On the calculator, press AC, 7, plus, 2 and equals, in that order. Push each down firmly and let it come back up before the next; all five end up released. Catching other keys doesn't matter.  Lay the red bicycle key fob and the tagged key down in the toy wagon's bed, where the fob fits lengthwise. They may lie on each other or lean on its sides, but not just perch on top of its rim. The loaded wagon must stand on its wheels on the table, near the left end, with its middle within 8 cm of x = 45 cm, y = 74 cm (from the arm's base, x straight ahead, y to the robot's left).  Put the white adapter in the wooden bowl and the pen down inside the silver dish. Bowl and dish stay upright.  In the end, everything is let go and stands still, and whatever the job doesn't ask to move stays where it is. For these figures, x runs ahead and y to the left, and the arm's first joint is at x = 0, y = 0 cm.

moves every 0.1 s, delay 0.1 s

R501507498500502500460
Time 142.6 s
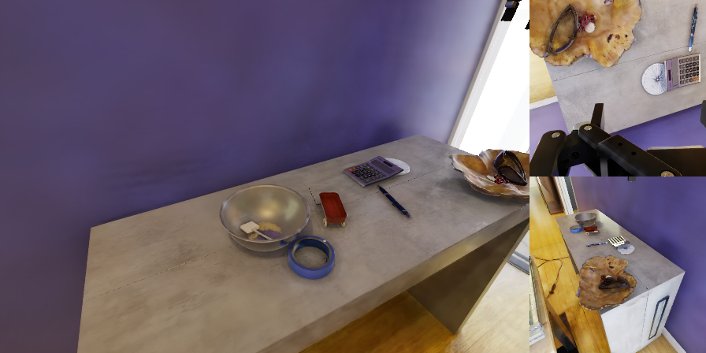C532 R653513436481597487406478474087e682426327

R502513495500504499460
R504529489501508499462
R506541485502513498472
R509558476502518497482
R511568469503522497491
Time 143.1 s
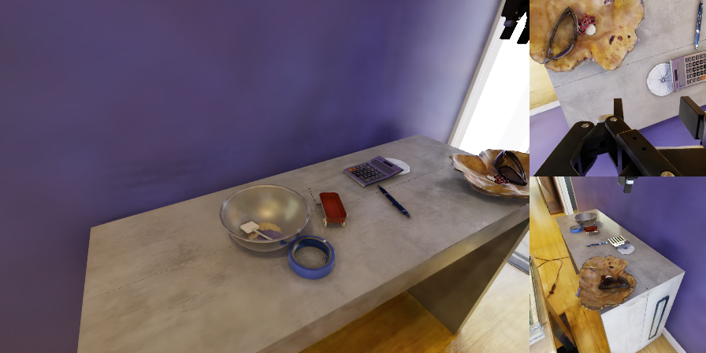C532 R654522435481597488404479480051e683426327

R513576463503524496500
R514580459504526496500
R514581457504527496500
R514581457504527496500
R513580459504527497500
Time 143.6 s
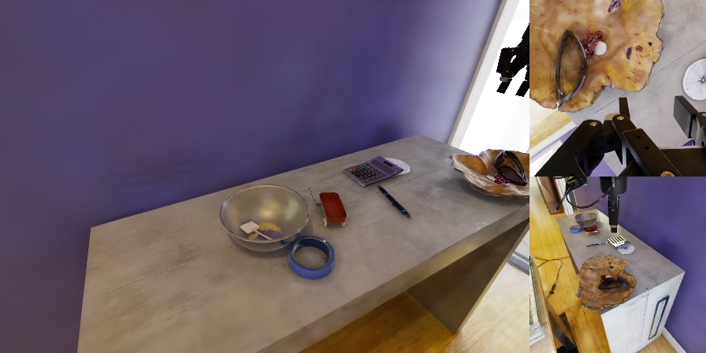C532 R658549425483598495402484506046e683426325

R513581461504527497500
R512579466503526497500
R512578469502525497500
R508568478501519497500
R506560486501513497500
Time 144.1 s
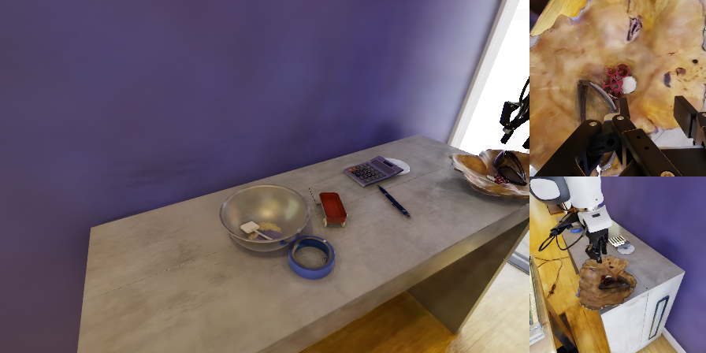C532 R663581410486599504409486539046e678428335

R504544494501507497500
R503531501501503497500
R502517506
R502508509
R502502509
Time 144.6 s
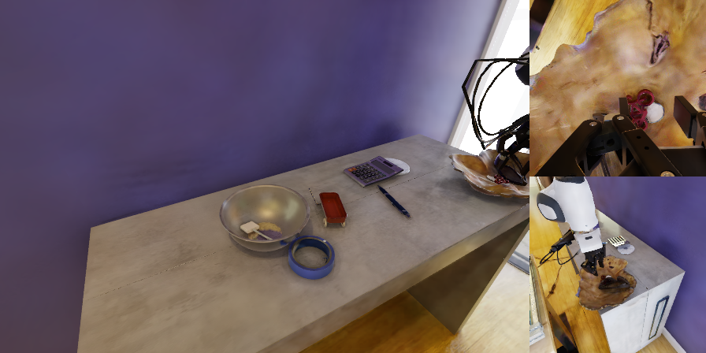C532 R664595405490599505412489547046e669433349

R502499507
R502499506
R502499505
R502499504
R501500503
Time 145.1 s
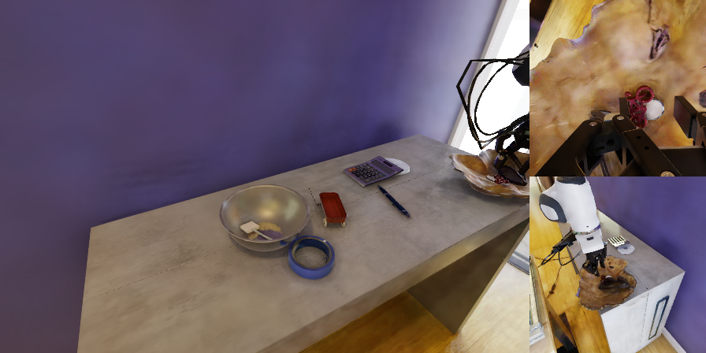C532 R664596407490599506412489547046e668434351

hold
hold
hold
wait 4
R501504500
R501509500500499501500
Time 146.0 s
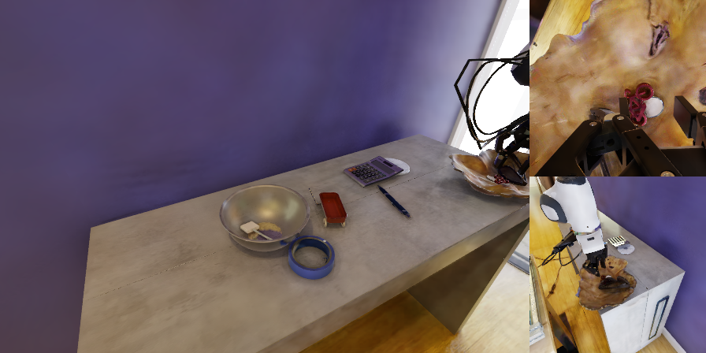C532 R664596407490599506412488547046e668434352

R502516499
R503521498500498501500
R503522499
R503522501500498501500
R501518503
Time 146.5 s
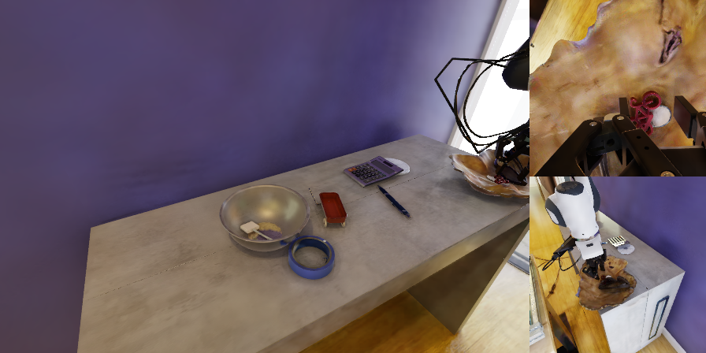C532 R665601406488599506412487546046e668437357

R500515504
R499512506
R499509506
R499507506
R500506505
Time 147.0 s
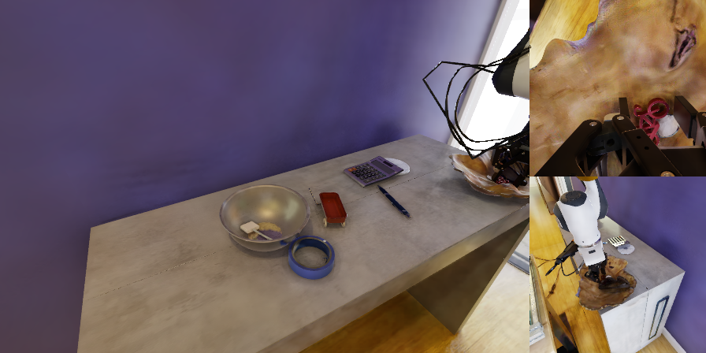C532 R664606407487599506412486545046e668441363

R500504503
R501503503
R501502502
R502502501
R502502501
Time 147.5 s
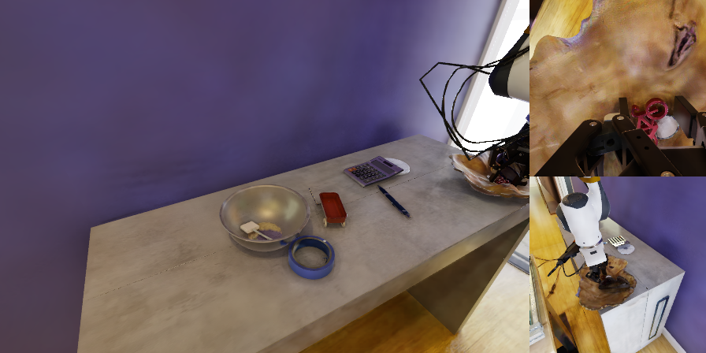C532 R664607407487599506412486545046e668442365

R502502501
R502502501500500500460
R502502500500500500460
R501502499500500500460
R499500499499500500465
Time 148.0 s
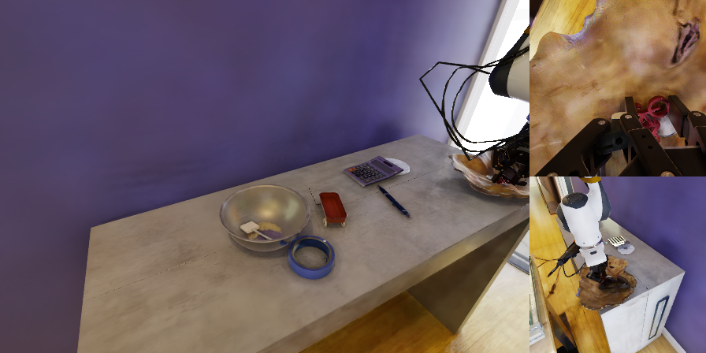C532 R665607408488599507412486545035e668442365

R499500498499500500466
R499500498499500500466
R498493497
R497487495
R494472491
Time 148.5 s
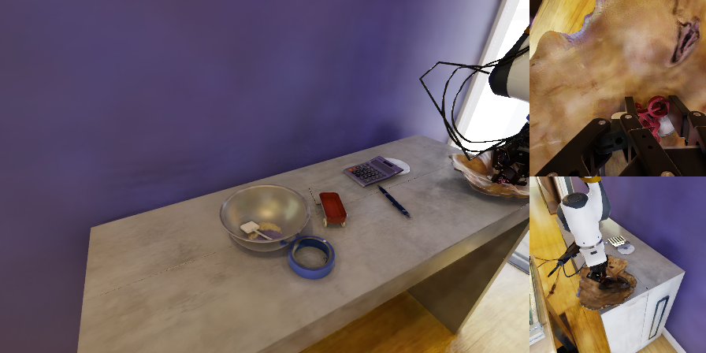C532 R664607408488599507412486544035e668441364

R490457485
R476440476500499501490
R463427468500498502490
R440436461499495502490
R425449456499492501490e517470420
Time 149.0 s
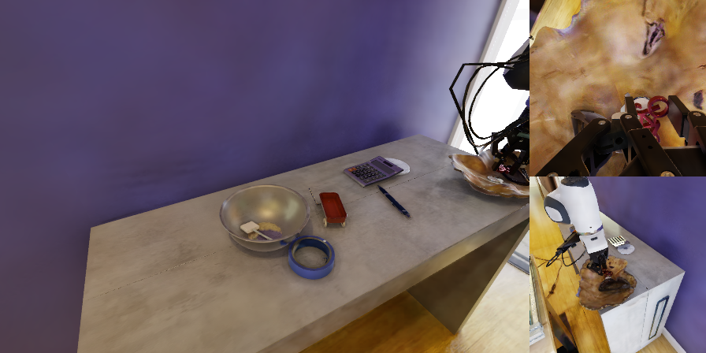C532 R660595409491599507410488542034e668435352

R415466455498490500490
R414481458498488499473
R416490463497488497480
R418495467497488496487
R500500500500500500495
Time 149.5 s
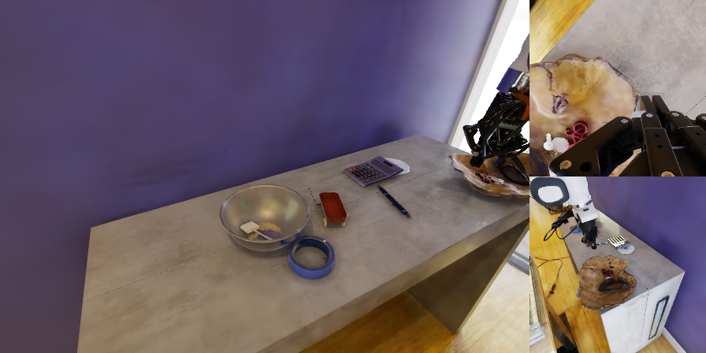C532 R628585397489599506404488527003e668429337

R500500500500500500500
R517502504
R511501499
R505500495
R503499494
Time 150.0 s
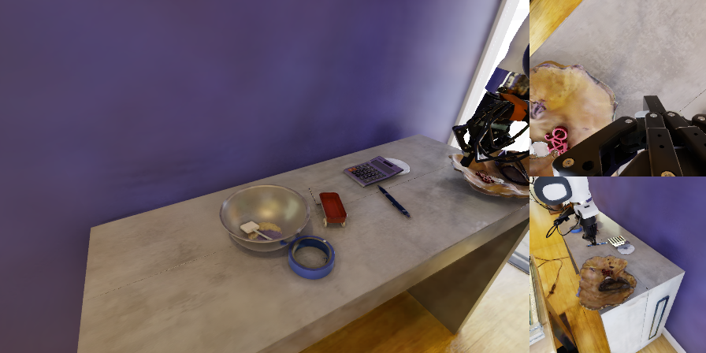C532 R624585398489599506404488525000e666429337

R503499494
R509500496499498499540
R515500498499497499540
R529500503499494500540
R539499507498492500534
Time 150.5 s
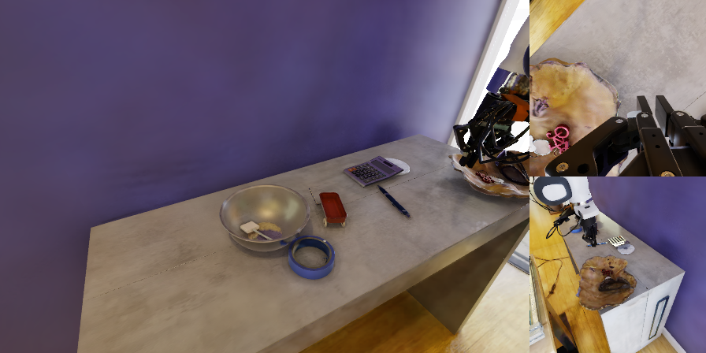C532 R626585398489599506404488524016e667429338

R556499513498488500525
R566498516497486500516
R568501516496484500507
R564504515496484500500
R543513510497488501500
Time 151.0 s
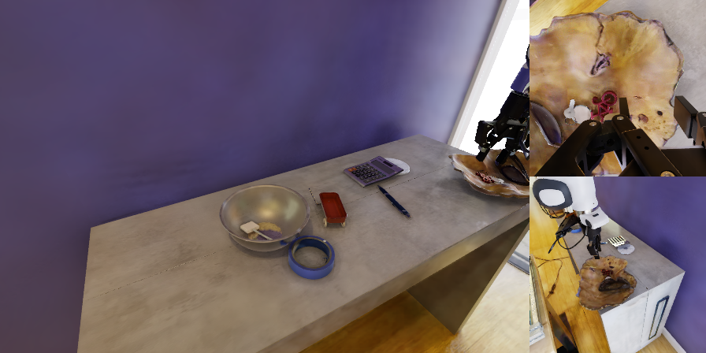C532 R648587405490599503401489509046e671430341

R523523506497493501500
R507524502497496501500
R499522502
R497515503
R497508504
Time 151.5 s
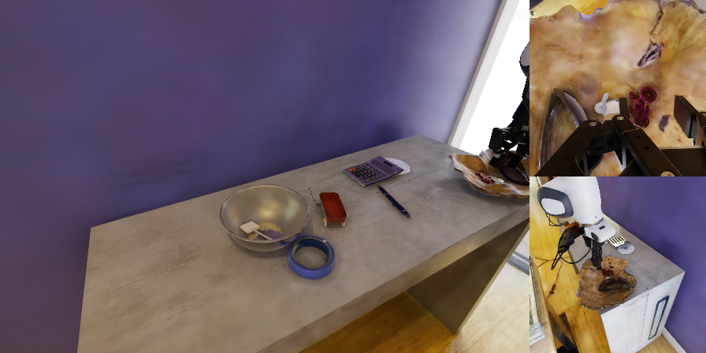C532 R657593406489599500401489501046e671432347

R497503504
R498500503
R498499503
R498499502
R498499502
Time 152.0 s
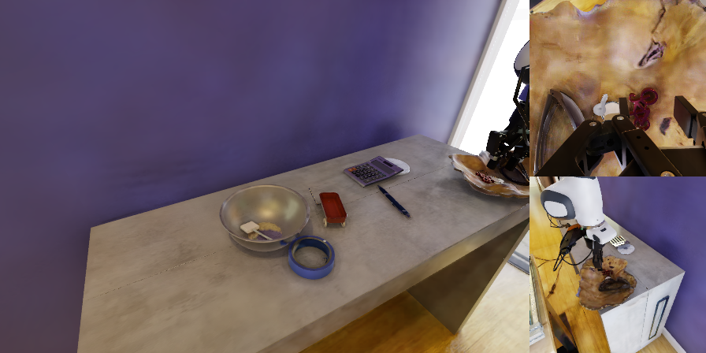C532 R657594407489599500401489501046e670433349

hold
hold
hold
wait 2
R500506500500501500500
R500511501
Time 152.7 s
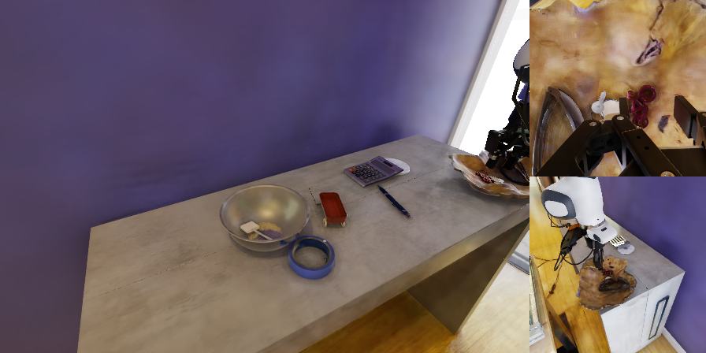C532 R656594407488599500401488501046e670433350

R501517502500502500500
R501522504500503500500
R501523504500503499500
R501523504
R500519504
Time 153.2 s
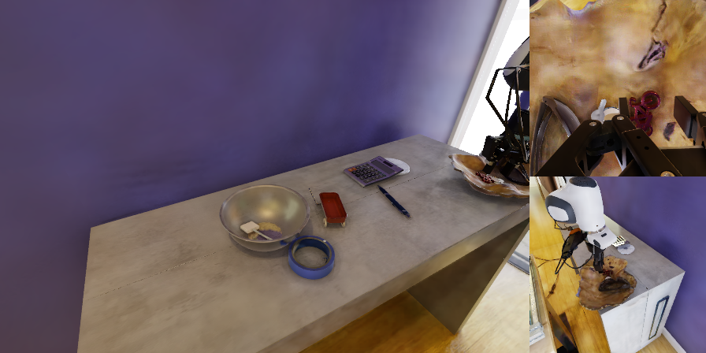C532 R656599407488599500401488504046e669436355

R500516503
R500512503
R501510503
R501508503
R501506503
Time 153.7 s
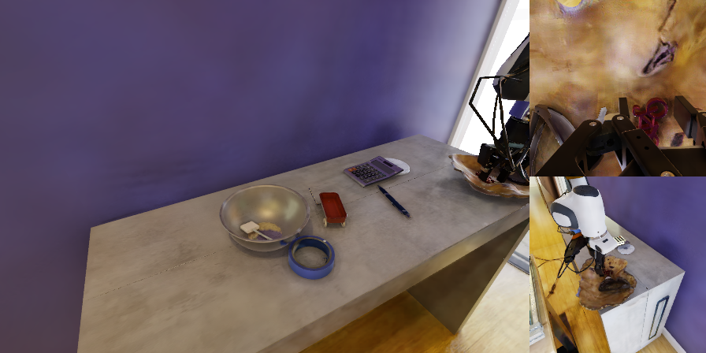C532 R655604407488599499401488505046e668439361

R501505503
R501504502
R501503502
R501502502
R501502502
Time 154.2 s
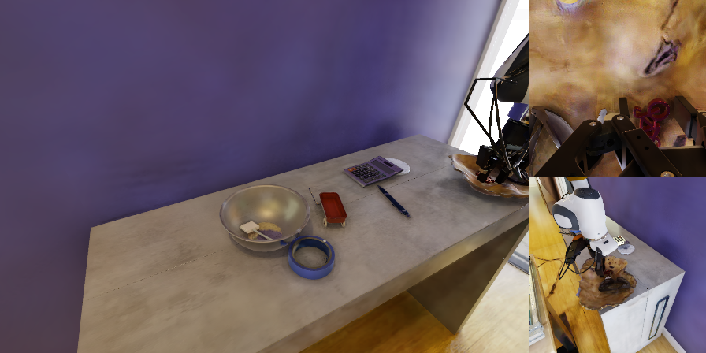C532 R655605408488599499401488505046e668440363

R501502502
R501502502
R501502501
hold
hold
hold
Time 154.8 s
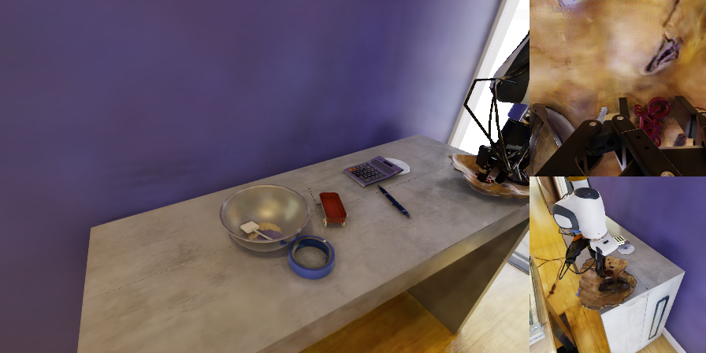C532 R656605408489599500401489504046e668441363

hold
hold
R500502499500501500460
R500502499500501500460
R500502499500500500460
R500502498499500500465
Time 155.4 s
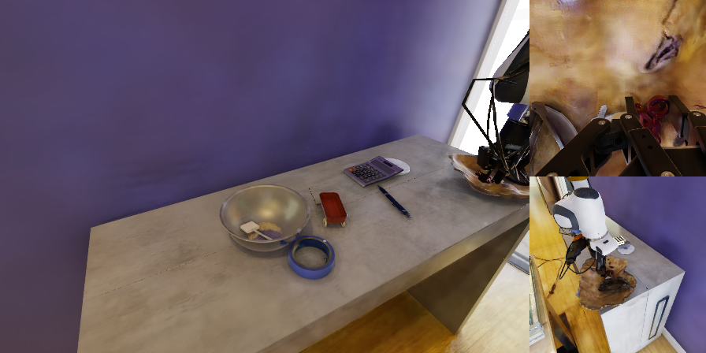C532 R656605409489599501401489505035e668441363

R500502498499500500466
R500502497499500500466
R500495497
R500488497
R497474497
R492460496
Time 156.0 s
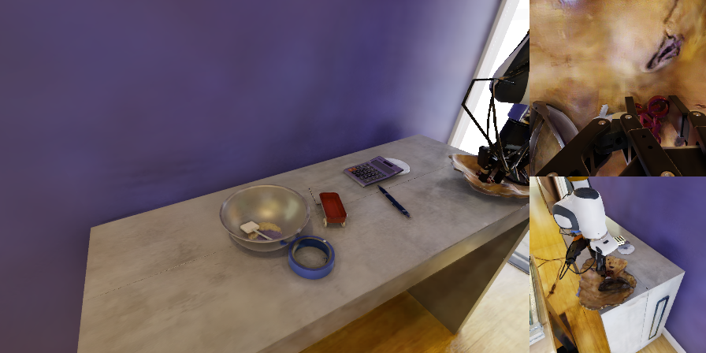C532 R656605409489599501401489505035e668440362

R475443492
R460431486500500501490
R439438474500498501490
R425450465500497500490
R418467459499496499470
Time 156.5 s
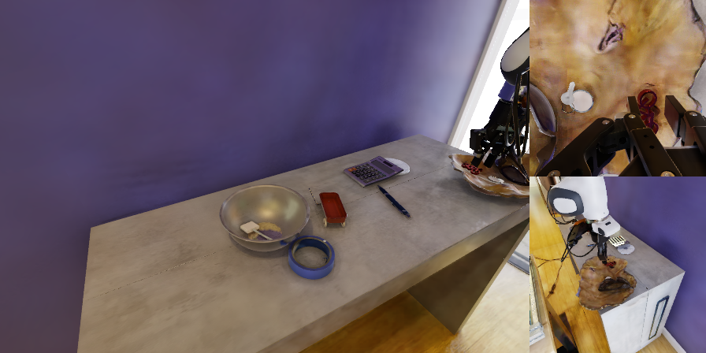C532 R644592410489599501401489502026e666434350

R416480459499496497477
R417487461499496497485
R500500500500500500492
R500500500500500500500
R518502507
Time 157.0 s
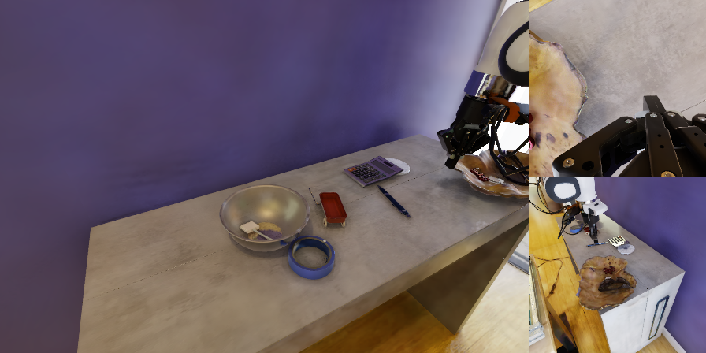C532 R617587400490599501401490496000e662432342

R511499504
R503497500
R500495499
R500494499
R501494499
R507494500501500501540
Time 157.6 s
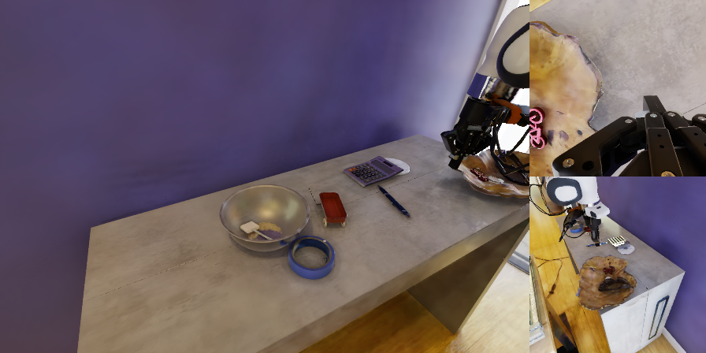C532 R621588402490600501401490497000e662432344

R514495502501501502540
R529495507502502504539
R543496510503503505530
R559496514504503507521
R569496515505503508512
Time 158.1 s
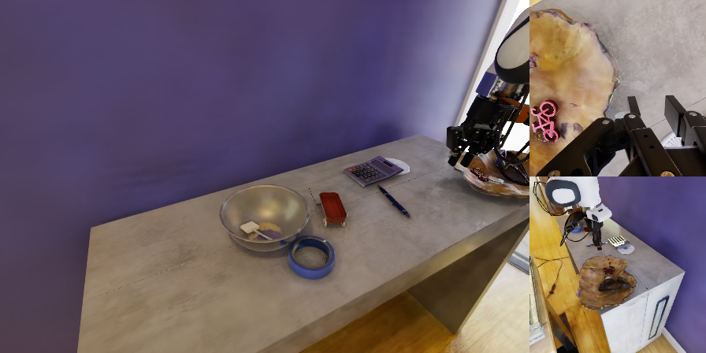C532 R627589405486599503401486499034e664432345

R571497516505503509500
R569497516506503509500
R554504513504502506500
R539510511502500505500
R520512508501499503500
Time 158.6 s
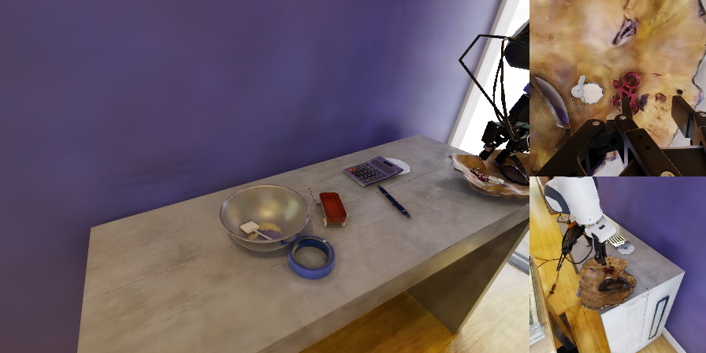C532 R654590412478597510403478503042e670432348

R510513507
R502510504
R499506503
R498503502
R498501502
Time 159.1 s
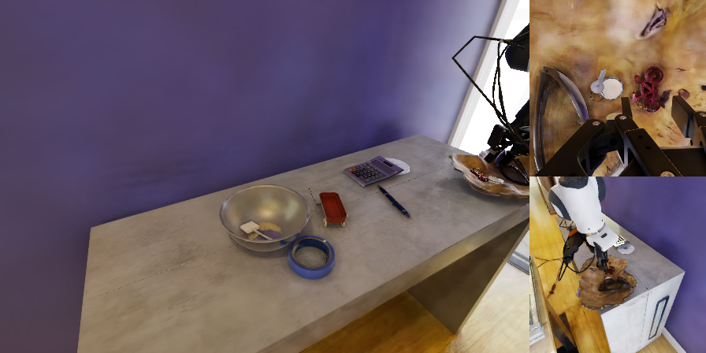C532 R658593413477597510403476502042e671434352

R498500502
R498500501
hold
hold
hold
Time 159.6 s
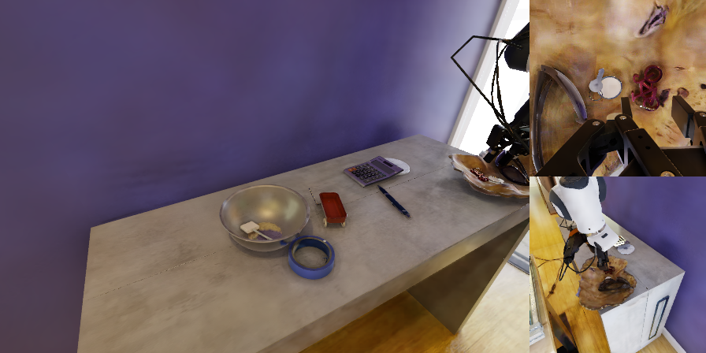C532 R658593414476597510403476502042e671434353

hold
hold
hold
hold
R498507501499500501500
R496514502498500502500
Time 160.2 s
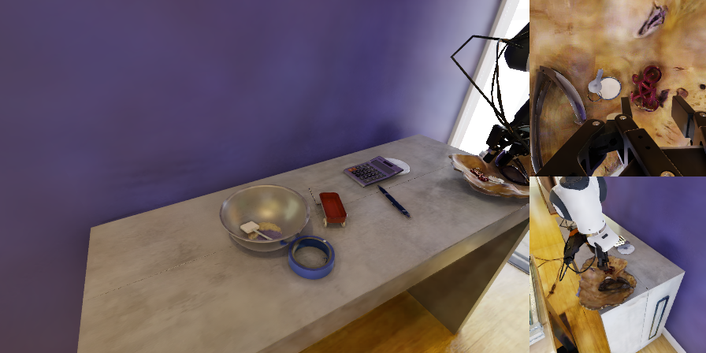C532 R657593414476596510403475502042e672435353

R495519503497499502500
R496523504496499502500
R496523504496499501500
R496522504497499501500
R496518503
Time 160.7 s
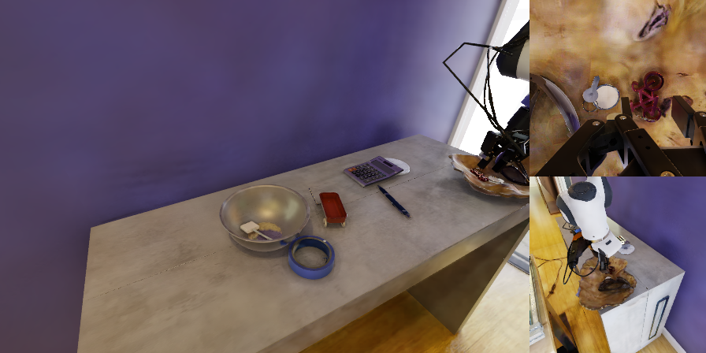C532 R656599414473596506404473502042e671438359

R497515502
R498511502
R499509502
R500507502
R501506502
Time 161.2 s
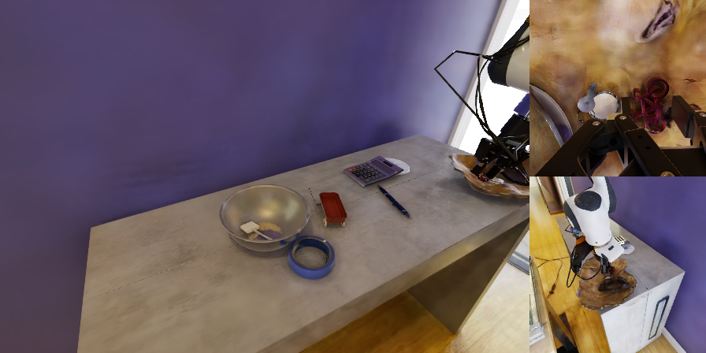C532 R654604415471596504404471502042e671441364

R502505501
R502504501
R503503500
R502503500
R502503500
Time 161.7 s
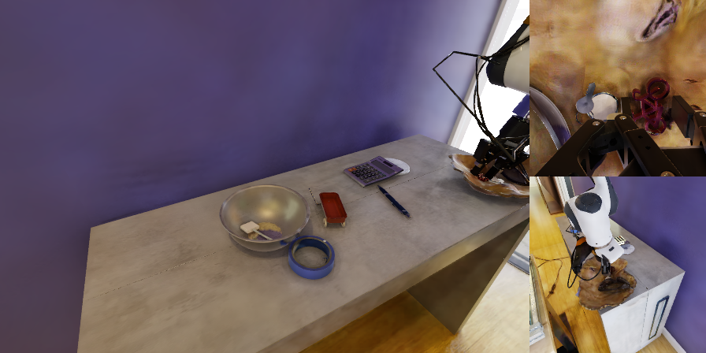C532 R653605415471596505404471502042e671442365

R502503500
R502503500
R502503500
R502503500
R501503500
R501503499
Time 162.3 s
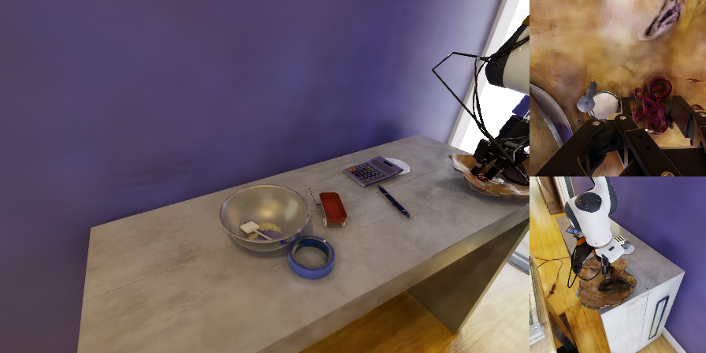C532 R654605415472596505404472502042e670442366

R500502499
R500502499
R500502499
R500502499
R500502499
R500502499
R500502499
R500502499
R500502499
hold
R500501499499500500476
R500501499499500500476
R500501499499500500479
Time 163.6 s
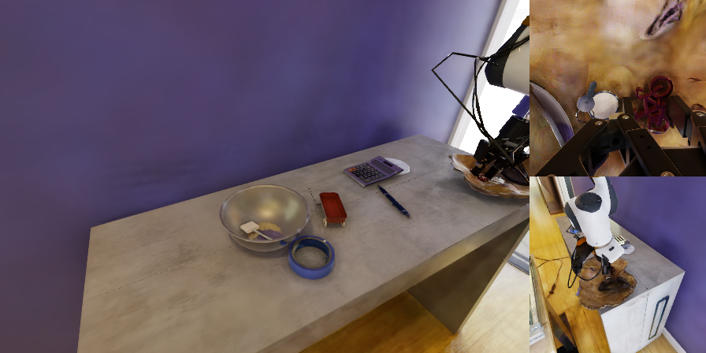C532 R654605415472596505404472502036e670442366

R500501498499500500485
R500501498499500500485
R500501498499500500485
R500501498
R500501498
R500501498
R500501498
R500501498
R500501498
R500501498
R500501498
R500501498
R500501498
R500501498
R500497498
R500493498
R500485498
R500477498
R497464497
R494451495
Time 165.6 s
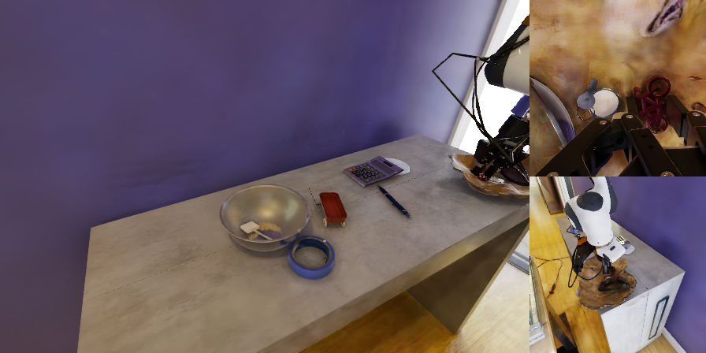C532 R654604416473596505404473502033e670441364

R477441487
R462434480500499500490
R441444470499499498490
R426457462499499497490
R418471458498499496490
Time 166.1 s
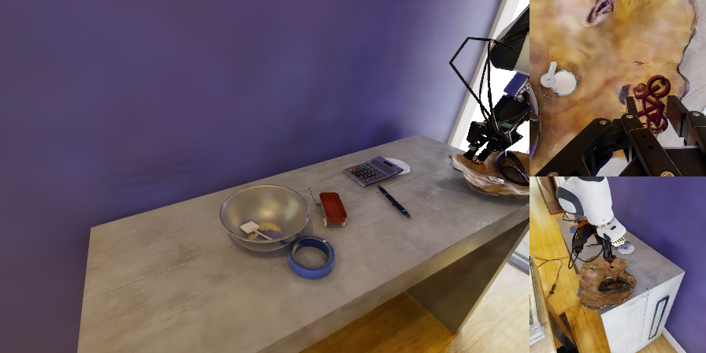C532 R642591416475597505403475501033e668435353

R418481459499499494490
R421486463499499493490
R423488466500500493490
R422489470500500493490
R421491474500500493490
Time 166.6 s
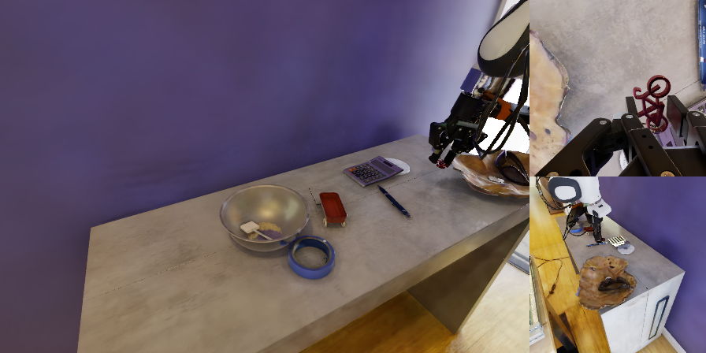C532 R609586403481598502402481499033e660433345

R420494477499501493490
R421496477498501492490
R421496479498501492490
R421496481498500491490
R421496482499500491490
